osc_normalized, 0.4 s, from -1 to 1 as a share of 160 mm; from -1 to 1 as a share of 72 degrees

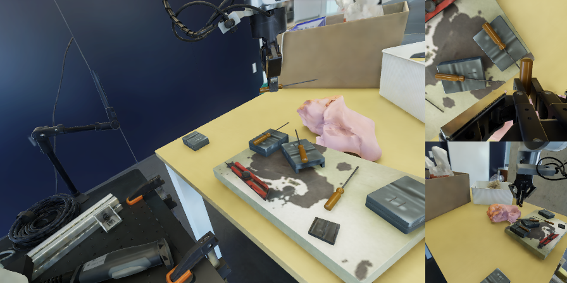R 679 1 207, 0 1 -100, 62 79 0, 13. Camera 294 -361 377, 39 78 -49, 81 -55 -22

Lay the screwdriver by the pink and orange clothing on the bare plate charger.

[-0.057, -0.354, 0.000, 0.001, -0.001, 0.055, 1.00]
